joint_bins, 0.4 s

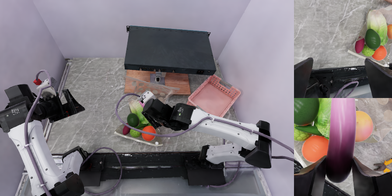R joints 65 76 64 -46 22 14, 179 -52 176, 55 29 -78, 65 -74 18, 41. L joints 30 52 70 -78 33 6, 175 304 260, 64 -27 -72, 11 -90 43, 88. Camera -122 9 855, 52 -3 -86, -2 -100 2

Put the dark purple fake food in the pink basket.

95 87 133 60 103 138 0 128 128 128 128 128 128 254
